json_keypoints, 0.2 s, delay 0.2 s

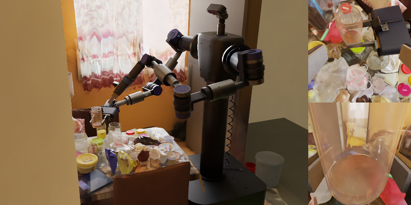R 716 -21 190, 47 88 -7, 88 -47 0, 60. L 618 8 336, 50 -37 -78, -58 -81 2, 82. Camera 978 1677 932, -32 -88 -34, -94 34 0
{"right": {"points": [659.0, -126.7, 199.1, 680.6, -2.4, 190.3, 750.8, -40.2, 190.4]}, "left": {"points": [557.7, 52.5, 429.1, 588.4, -34.0, 336.4, 647.8, 49.3, 334.9]}}

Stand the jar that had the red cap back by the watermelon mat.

{"right": {"points": [660.6, -128.3, 200.9, 686.3, -6.3, 192.5, 747.9, -39.3, 192.3]}, "left": {"points": [622.5, 48.9, 412.7, 654.6, -38.0, 320.9, 714.6, 44.5, 320.4]}}
